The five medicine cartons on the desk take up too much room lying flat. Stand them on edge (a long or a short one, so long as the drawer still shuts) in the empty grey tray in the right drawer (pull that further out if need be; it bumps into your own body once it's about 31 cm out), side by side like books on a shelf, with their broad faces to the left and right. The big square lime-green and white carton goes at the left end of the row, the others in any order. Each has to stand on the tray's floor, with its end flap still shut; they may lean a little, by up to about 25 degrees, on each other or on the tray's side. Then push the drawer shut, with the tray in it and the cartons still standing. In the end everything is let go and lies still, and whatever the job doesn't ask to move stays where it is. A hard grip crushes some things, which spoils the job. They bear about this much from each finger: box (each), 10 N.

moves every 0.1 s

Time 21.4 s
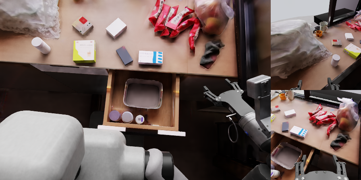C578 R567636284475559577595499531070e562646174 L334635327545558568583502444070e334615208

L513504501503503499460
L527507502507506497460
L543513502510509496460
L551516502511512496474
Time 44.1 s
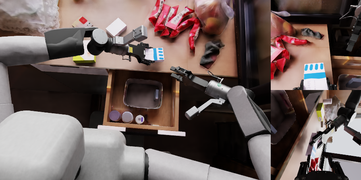C578 R537662305421531553478405522046e576592211 L519679330581557509509504400059e392614300

L500502485500482500500
L500503484499481500500
L500503482499481500500
L501503483500480500500
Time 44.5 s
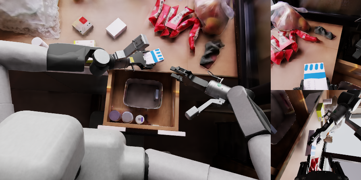C578 R537662305421531553478405522046e576592211 L517679327574558534539504408059e393617301

L503503481500480499500e518520504
L503503481499480499500e524523503
L503507482498483499500
L504510484499486500500
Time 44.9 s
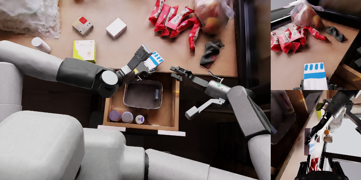C578 R537662305421531553478405522046e576592211 L517681322561557554564504423059e401624302

L503513489499490500500
L503514492499494499500
L500513497
L501511498
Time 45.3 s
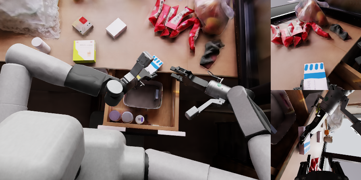C578 R537662305421531553478405522046e576592211 L518686319557558558570503428059e406628302

L501506500e500509499
L500503500e500507499
hold
hold
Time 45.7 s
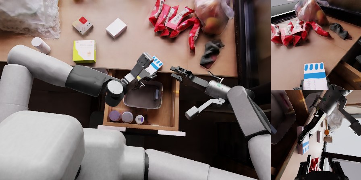C578 R537662305421531553478405522046e576592211 L518687319557558558570503428059e406630301

hold
hold
R500499499500501497500 L500500501501500500514
R500499498499502494500 L500500501501500500512
R502499497498503490500 L500496500500500501509
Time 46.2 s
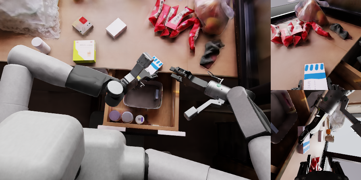C578 R537662305424536554473407524046e574590209 L518687319557557559570503429069e406630302

R502499497497504488500e489491477 L500491500
R498499496497504488500e495508464 L495482502500502501500
R493494497500504490500 L489476503499505502500
R485496498504502497500 L475473511498509503500
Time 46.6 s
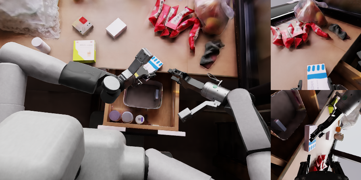C578 R535663303434549556461413529046e572591199 L514680320559561554565504424070e400625301

R478501498505500503500e504518485 L463473515498512505500e444475494
R473515499505498510500e515530500 L450479521498513507500
R469521503507495516500 L446483522496515508500
R476532506503495515500 L446486524497514508500
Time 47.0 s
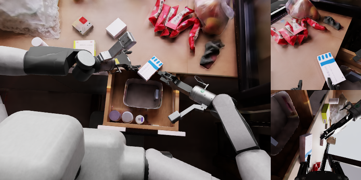C578 R525670303425534557473406521046e577602200 L496673325562570535545505411070e377615296

R485540510500496511500 L449487524498513508500
R493539510498497505500 L455491520497511507500
R498536509496498501500 L460491519498509506500
R501520506 L469493515498508505500
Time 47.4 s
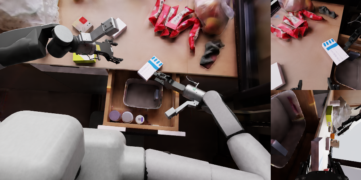C578 R522683307421530553479405523046e583614210 L479670331561577521528504404070e364609289

R500507502 L476494512498506504500
L487497508
L495499504
hold
